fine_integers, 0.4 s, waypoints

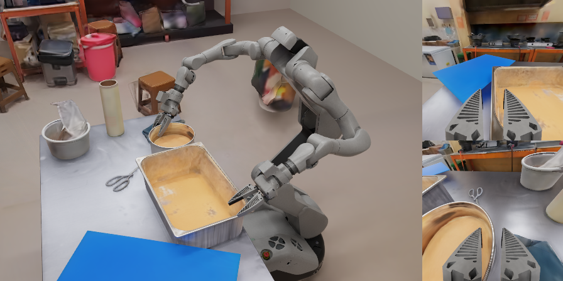R 565 -272 97, 60 31 -73, 33 -93 -13, 54. L 447 483 196, 90 9 -43, 9 -100 0, 59. Camera 918 1476 1248, -29 -77 -56, -94 35 0
56544,-27183,9703,-26918,-4007,-10079,5391,44701,48284,19604,-26115,-1177,-16443,5874

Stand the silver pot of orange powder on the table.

52275,-28594,15054,-26863,-4453,-11630,5500,44704,48301,19607,-26109,-1185,-16436,5988
